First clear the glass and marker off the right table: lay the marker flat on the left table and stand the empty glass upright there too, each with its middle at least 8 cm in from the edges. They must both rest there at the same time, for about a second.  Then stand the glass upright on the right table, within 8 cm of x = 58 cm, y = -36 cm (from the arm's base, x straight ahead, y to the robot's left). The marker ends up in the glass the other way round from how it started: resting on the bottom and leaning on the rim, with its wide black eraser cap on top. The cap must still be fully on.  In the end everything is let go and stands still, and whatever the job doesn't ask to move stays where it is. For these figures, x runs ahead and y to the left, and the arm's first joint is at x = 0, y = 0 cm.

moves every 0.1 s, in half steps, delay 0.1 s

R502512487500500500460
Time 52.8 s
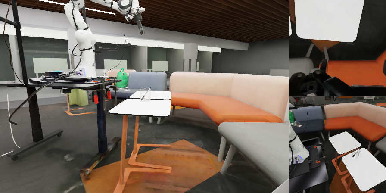C511 R496433629526596504506494600088e358363611

R503524475500500500460
R505552444499502502460
R509578418499502502460
R512606388498504504465
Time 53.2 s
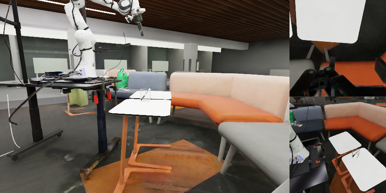C511 R496436625525597504507494600063e360362610

R514622371498506504474
R514630362498508508483
R512634361497510510492
R514632362497514512500
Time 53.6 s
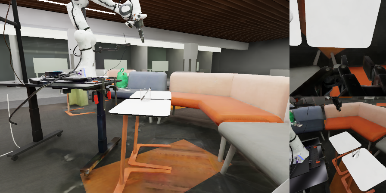C511 R498453607522598504512493599032e367361608

R515632363497516514500
R516632366497518516500
R519630365498518517500
R523628365498516517500
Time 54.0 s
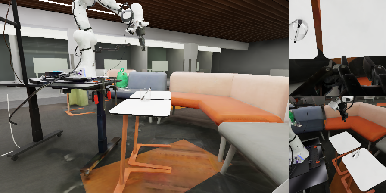C511 R498473587514599502522495597032e381361604

R526628364498516517500
R528634369497514514500
R528642374497512512500
R525644394497508510500
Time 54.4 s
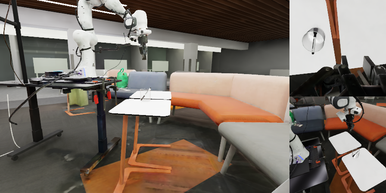C511 R500492568505600501532497595032e399365597

R522644413498506508500
R521628439497504505500
R518612458
R514582476
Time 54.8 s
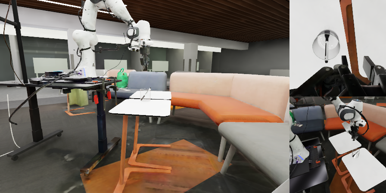C511 R501513556501600501537499593032e415373590

R511556483
R508528488
R505508489
R503498490
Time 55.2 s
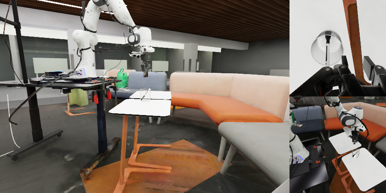C511 R502523555500600501537499593032e422378587

R503496490
R500496491
R499498493
R497498492
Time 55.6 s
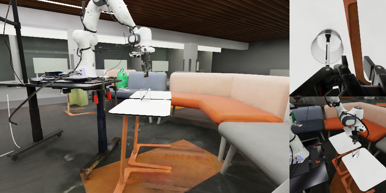C511 R503523554500600501537499593032e422378587

R496498494
R497498496
hold
hold
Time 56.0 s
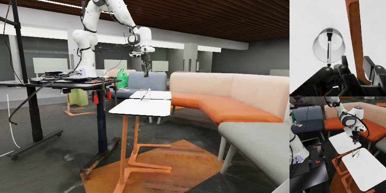C511 R503523553501600500536500593032e422378586

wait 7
R499516497
R503532495
R506570487501496503500
R511604481501494503500
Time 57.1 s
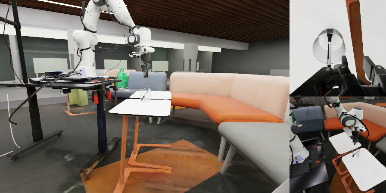C511 R503524553501600500536500593032e423379586

R515622478501494503500
R519628478
R521612484
R523596489
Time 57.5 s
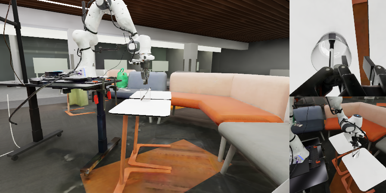C511 R502536552500600500534500594032e430385583

R524572492
R521556493
R520536496
R517524497
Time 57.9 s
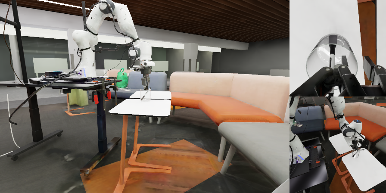C511 R502548551499600499533501594032e436393581

R514516498
R514512498
R512512499
R510512498
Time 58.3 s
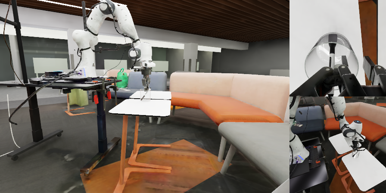C511 R503549550500600499533501594032e437395580

R505510498
R503506499
hold
hold
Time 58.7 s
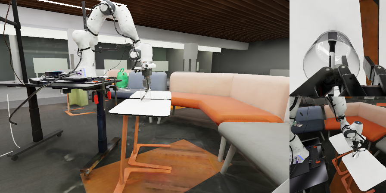C511 R504551550500600500533500594032e438396579

R498498504
R496496503
R496498503
R496498503
R496498503
R496498503
R496498503
R496498503
R497496501
R497496501
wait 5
R500496500500500500468
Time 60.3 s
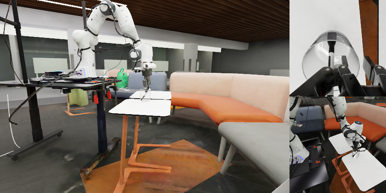C511 R504551550500600500533500594032e438397579

R499496502500500500468
R497498501500500500471
R497498501500500500480
R497500501500500500489
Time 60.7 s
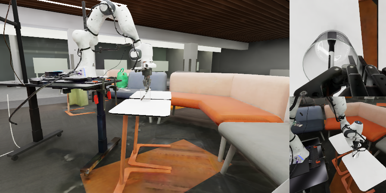C511 R505550550500600500534500594007e437396579

hold
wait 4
R499486502
R499470502500498500497
R502436514498496499497
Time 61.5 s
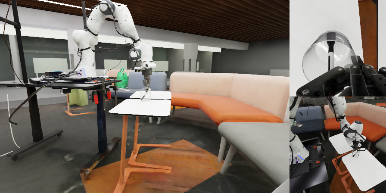C511 R504550550500600501533500594003e437396579

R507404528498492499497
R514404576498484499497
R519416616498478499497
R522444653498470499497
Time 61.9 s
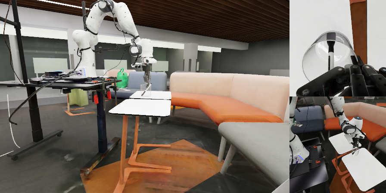C511 R505542554500600501531499595003e434390582

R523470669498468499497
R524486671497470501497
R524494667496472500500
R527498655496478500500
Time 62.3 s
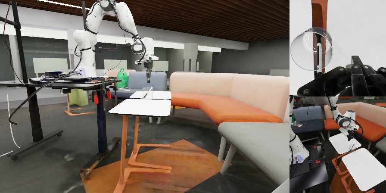C511 R509536583499600502512498599000e432385594

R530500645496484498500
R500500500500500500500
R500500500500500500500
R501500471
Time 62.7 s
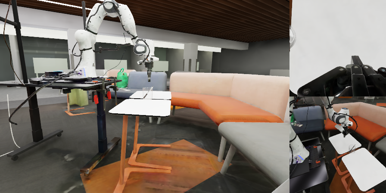C511 R510536604499600502503498600000e433385602

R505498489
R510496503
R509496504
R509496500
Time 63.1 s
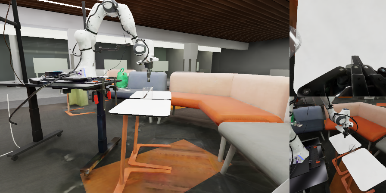C511 R509537600498600502505498600000e433385600

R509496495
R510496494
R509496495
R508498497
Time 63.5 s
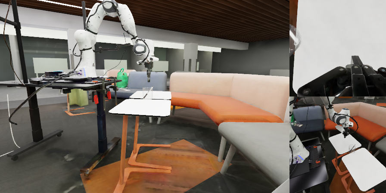C511 R509536600498600502503498600000e433385600

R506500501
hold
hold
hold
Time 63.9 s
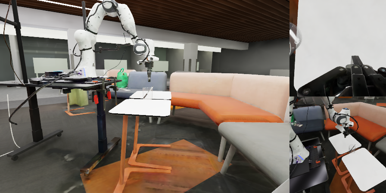C511 R510536600499600502504498600000e433385599

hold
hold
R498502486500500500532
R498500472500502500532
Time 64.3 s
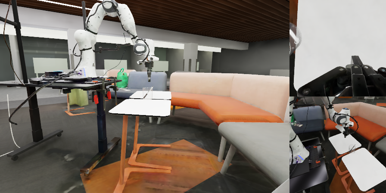C511 R510536600499600502504498600002e433385599

R495498437500508500529
R491496409498512499520
R488494387498518499512
R488490378496520498500
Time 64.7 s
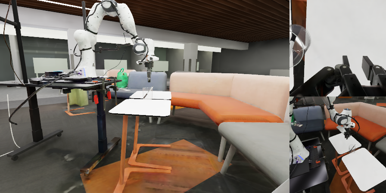C511 R510536592499600501510499599030e432385596

R490490393496516498500
R490488411499510497500
R494490439
R494490457501502498500
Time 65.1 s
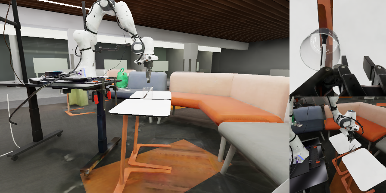C511 R508535575500600500520501598032e431385591

R497492479
R498492490
R499494497
R498494499
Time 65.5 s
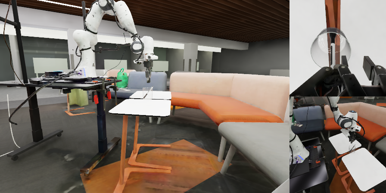C511 R508535571500600499521501598032e431385589

R498494499
R498494499
R498494499
R496496498
R496498500
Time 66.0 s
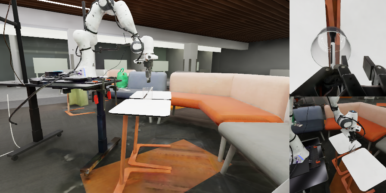C511 R508534571501600500521500598032e431384589

R495498502
R496500505
R496500505
R495500502
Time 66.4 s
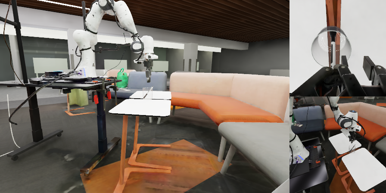C511 R508534571501600500520500598032e430384590

R496500500
hold
hold
hold
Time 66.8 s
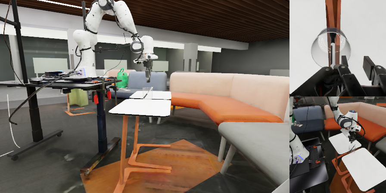C511 R508534571500600500520500598032e430384590

hold
R501516498500496500500
R501530498500492500500
R502556496500492500500
R506578496500492500500
R512588494
R519588494
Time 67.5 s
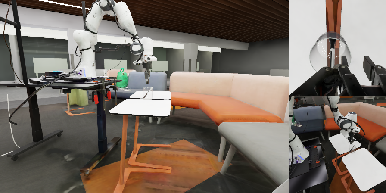C511 R505539572498600500517500599032e432386589

R524574492
R525562490498498495500
R527544491498498495500
R525530490498498495500
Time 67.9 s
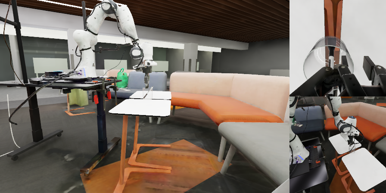C511 R505547572498600501517500599032e436391588

R525522490498498495500
R522518491498498495500
R521518493498498495500
R520520492498498495500
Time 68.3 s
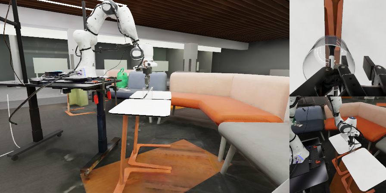C511 R505548571498600501517500599032e438393588

R517518493
R512516494
R506510496
R504502497
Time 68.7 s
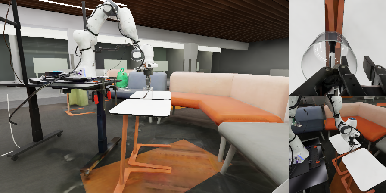C511 R508550571500600500516500599032e439394588

hold
R500494500
R496494503
R496496503
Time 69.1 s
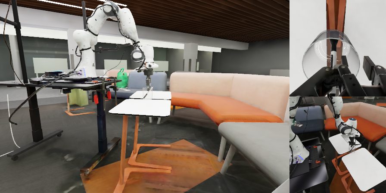C511 R508551570500600500516500599032e439395587

R496496505
R496496505
R496496505
R496496505
R496496503
R496496503
R495496502
R495496502
R496496500
R497496501
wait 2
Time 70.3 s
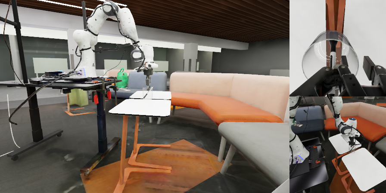C511 R508550570500600500516500599032e439395587

hold
R500500500500500500468
R500500500500500500468
R500500500500500500471
